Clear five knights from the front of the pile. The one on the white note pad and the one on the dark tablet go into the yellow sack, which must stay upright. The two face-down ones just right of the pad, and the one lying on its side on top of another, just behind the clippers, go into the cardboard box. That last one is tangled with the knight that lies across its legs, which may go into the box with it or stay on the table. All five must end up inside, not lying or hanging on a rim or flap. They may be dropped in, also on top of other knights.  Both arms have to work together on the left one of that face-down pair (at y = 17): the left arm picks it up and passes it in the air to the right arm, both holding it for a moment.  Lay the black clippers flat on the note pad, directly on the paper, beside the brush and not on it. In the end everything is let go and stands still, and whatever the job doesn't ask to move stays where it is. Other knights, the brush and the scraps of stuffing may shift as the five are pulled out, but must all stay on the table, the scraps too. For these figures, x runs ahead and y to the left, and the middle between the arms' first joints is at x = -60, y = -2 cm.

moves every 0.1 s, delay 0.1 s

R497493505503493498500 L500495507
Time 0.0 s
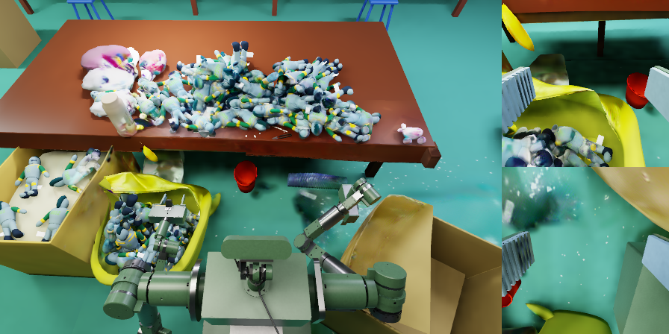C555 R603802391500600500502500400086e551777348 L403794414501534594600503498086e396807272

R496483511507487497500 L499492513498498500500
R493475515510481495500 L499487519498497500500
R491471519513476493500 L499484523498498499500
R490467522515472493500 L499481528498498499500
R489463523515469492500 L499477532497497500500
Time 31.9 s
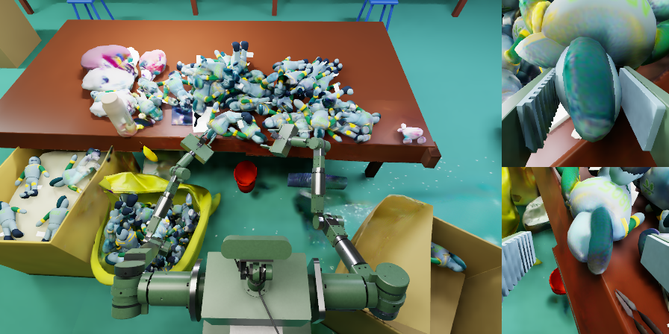C555 R515761477432551553543468585084e570768367 L446768493553499585577544453043e385785353

L493503501507499499490e449456518
L490500502507499501490
L499499500506500501490
hold
hold
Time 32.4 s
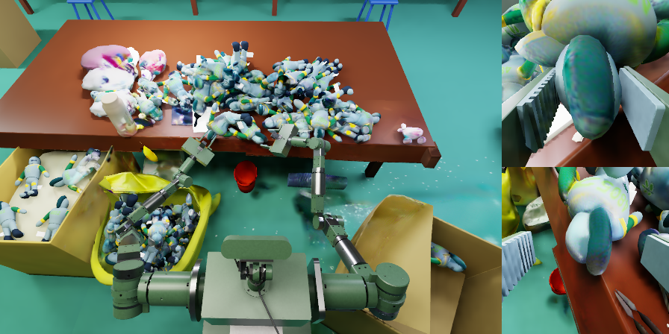C555 R515761477432551553543468585084e570768367 L445768493552485584578549460043e365770360

hold
hold
R497503503
R494506505
R490508507
R488509509
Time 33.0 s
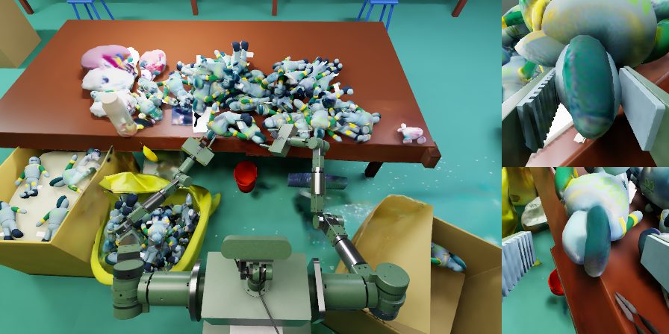C555 R513763479432551554543468584084e570767368 L445768493552485584578549460043e365769360

R486510510
R485512511
R486511510
R487509509
R490507507
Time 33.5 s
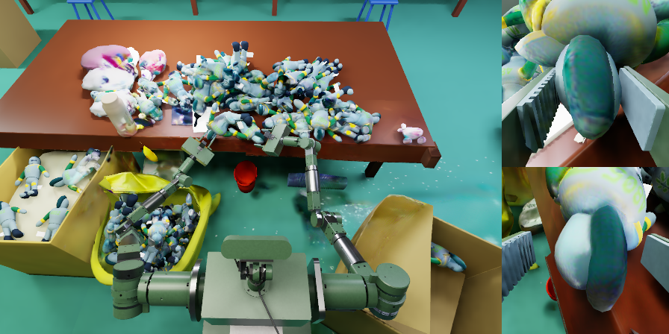C555 R506769484432550554543468584084e568764369 L445768493552485584578549460043e365769360

R492506506
R496503503500500500460
R499501501500500500460
R500501500500500500460
R500500500500500500460
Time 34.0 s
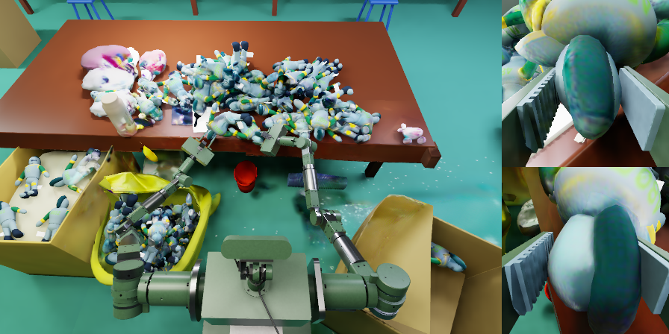C555 R503771486432551554543468584052e567762370 L445768493552485584578549460043e365769360

R500500500500500500460
R500500500500500500460
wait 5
L498500497
L496500494
R500499500 L493499492
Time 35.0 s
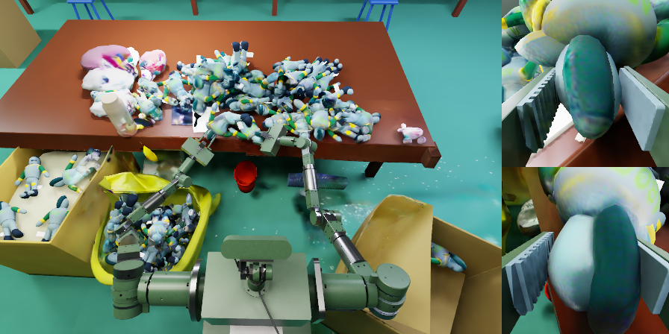C555 R503771486432551554543468584052e567762370 L444768492553485584577549460043e363770359

L491498489
R500499500 L487495488
R500498500 L484492488
R500495500 L479488489
R500493499 L476484491e484500486
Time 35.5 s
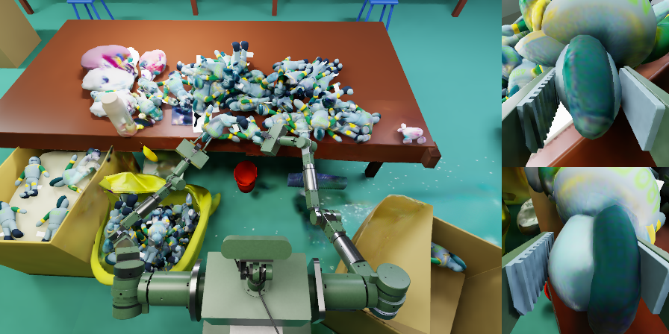C555 R503771486433551554543468584052e567762370 L438765486553486584577550460043e358771353

R502487498 L474479493498500499490e488502485
R504483498 L473477495497500500490
R512475495 L472474496494500500490
R520469490 L472471497492500500490e521527488
R529464486500501500490 L474472497491499499490e511510498
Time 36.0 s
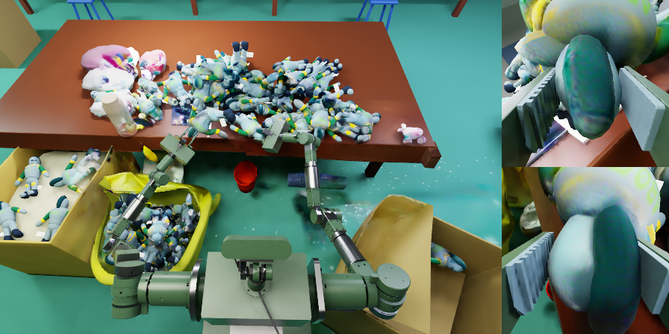C555 R506761484432551553543468585052e568761371 L423752484553491584577548457043e354774346

R536462482500502500490 L479474497491500500490
R542462480499507500490e516506501 L482477499493500501490
R545463478498511500490e514506501 L485482499494500501490
R546465478498516500490 L493491499497500500490
R547465478498521500490 L498497500
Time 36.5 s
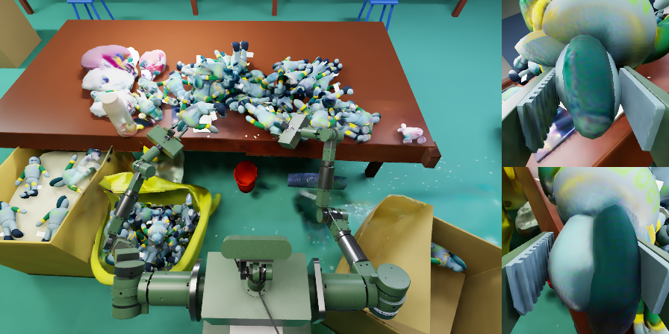C555 R530737472442552563557471577052e574762372 L413740483553504585577541451043e354772347

R547467478498524500490
R546470478498525500490
R544475482500526500490
R543479485502527501490
R541486488503527500490
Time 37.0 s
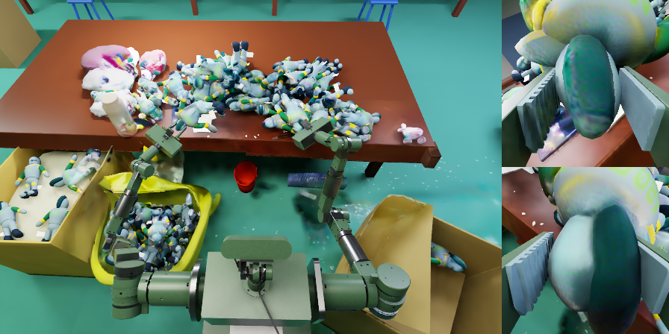C555 R553724462474553580585473545052e575762372 L413740483552504585577541451043e353772347

R540490490504528499490e491504495
R539491491505528500490e489505494
R537492491506528500490
R535493492505526499490
R532494492504523499490
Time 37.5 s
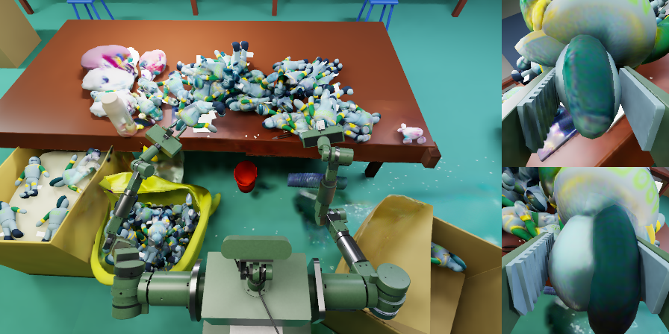C555 R575718457520546587596471493052e572764371 L413740483552504585577541451043e353772347

R526494493504519500490
R519496495503514500490
R510498498501507499490
R502499500e494500498
Re494500498
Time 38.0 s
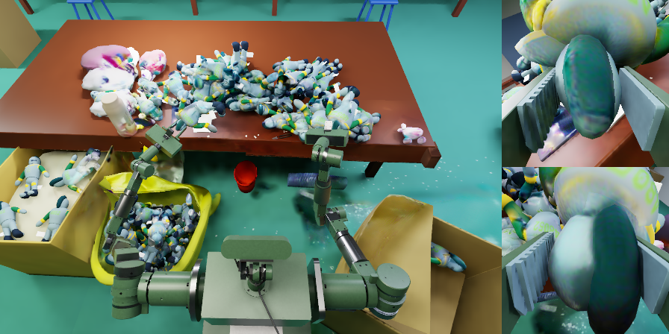C555 R585716454543541580590472467052e572764371 L413740483552504585577541451043e353772347

hold
hold
hold
R506496497501501501490e499500500
R523487491504505501490e499499500
R547476482508511502490e498499500
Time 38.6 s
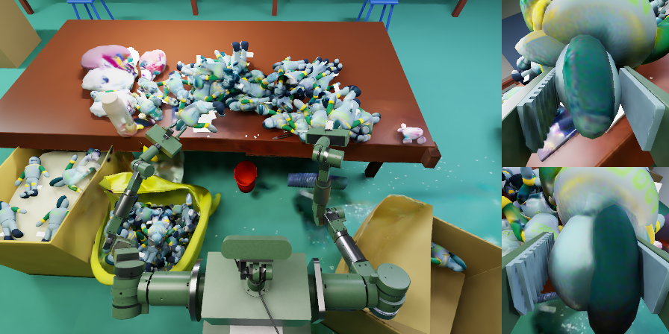C555 R588714453544540580589472465052e570763371 L413740483552504585577541451042e353772347

R568471469511517503490e497498500
R586472452511523503490e497498500
R600480434510527504490e496497500
R606493414509531505490e496497500
R603509395506535507490e497497500
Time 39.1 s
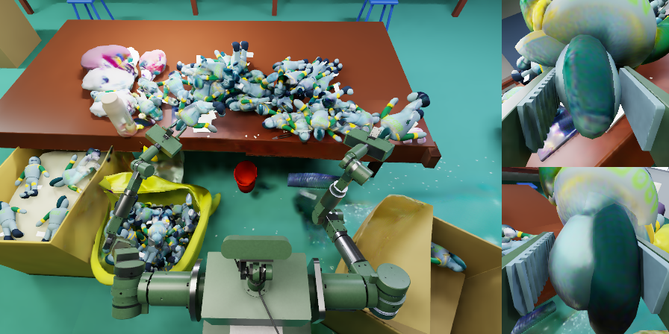C555 R632701426572529563568487428052e569762371 L413740483552504585577541451042e353772347

R592527381502536508490e497496500
R575541371498536510490e497497500
R552551368495535512490e498496501
R529555374493532512490e497498500
R510553388492528512490e498499499
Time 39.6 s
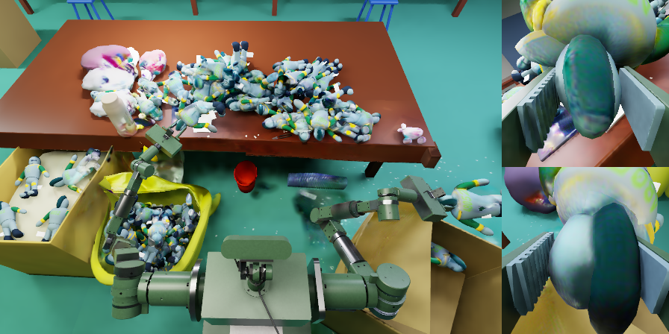C555 R671721358590544504509492401051e567760371 L413740483552504585577541451042e353772347

R497545407492523512490e499498500
R491533432493516509490e499498501
R492519462496509505490e499499500
R497507487499503502490e500499501
R500501498
